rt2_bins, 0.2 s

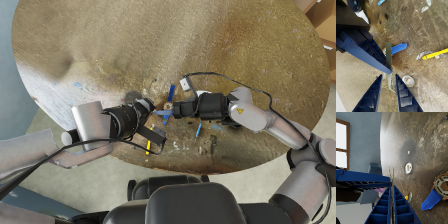R 346 28 76, 7 92 -38, 26 -39 -88, 5. L 353 52 85, 32 -44 -84, -64 56 -53, 25. Camera 202 3 759, 21 -1 -98, -7 -100 0

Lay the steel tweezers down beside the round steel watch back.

0 128 128 128 128 128 128 245 125 132 134 128 128 128 190
